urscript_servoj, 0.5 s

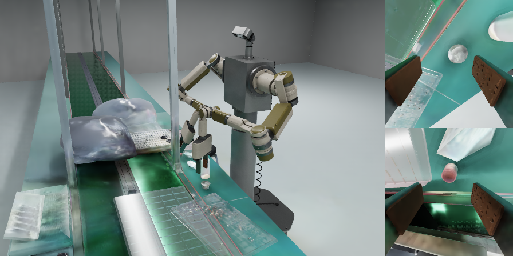R joints -48 66 -116 -158 -106 96, 336 -212 65, 33 -24 -91, 17 97 -19, 61. L joints 21 54 -116 -69 86 -31, 358 213 125, 1 0 -100, -77 -64 0, 66. Camera 944 1678 924, -32 -88 -34, -94 34 0
servoj([-0.8390, 1.1599, -2.0217, -2.7522, -1.8518, 1.6809]) # right
rq_move(69) # right
servoj([0.3634, 0.9468, -2.0261, -1.2029, 1.5051, -0.5418]) # left
rq_move(54) # left

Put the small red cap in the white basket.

servoj([-0.8401, 1.1557, -2.0198, -2.7554, -1.8607, 1.6877]) # right
rq_move(81) # right
servoj([0.3714, 0.9495, -2.0271, -1.1974, 1.5075, -0.5463]) # left
rq_move(53) # left
